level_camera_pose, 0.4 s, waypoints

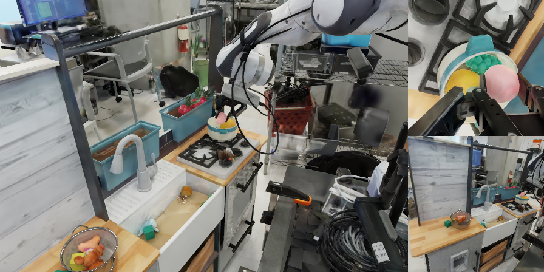R 70 503 1020, -33 93 16, -94 -33 4, 39. Camera 635, 0 50 87, 100 0 0
R517626505467593516406467504039

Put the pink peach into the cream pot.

R518626506468593516406467504000
